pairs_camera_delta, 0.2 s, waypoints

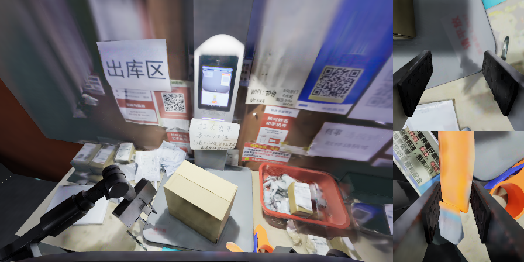R 206 487 665, -21 47 86, 72 -52 46, 26. L -204 375 815, 25 75 62, -52 64 -57, 48. Base. Camera 924, 0 -73 -68

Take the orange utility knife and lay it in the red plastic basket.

R: position x=+50 y=-18 z=+12 rotation rx=-1.1 ry=+1.7 rz=+3.1 grip=-26 | L: position x=-23 y=+7 z=+2 rotation rx=-1.7 ry=-0.1 rz=+1.3 grip=-6 | base forward=+0 left=+0 turn_left=-0.2
